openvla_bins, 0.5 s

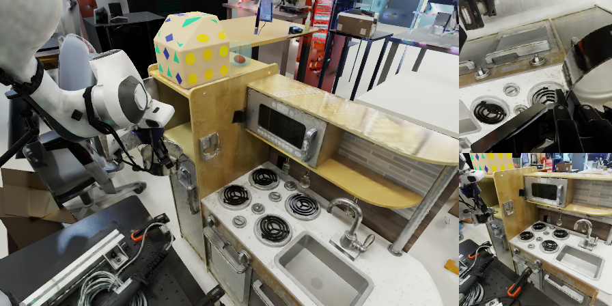R -184 32 765, 22 70 68, -43 -56 71, 8. Camera 761, 0 -79 -61

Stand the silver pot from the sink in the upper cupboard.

123 92 181 151 165 140 0
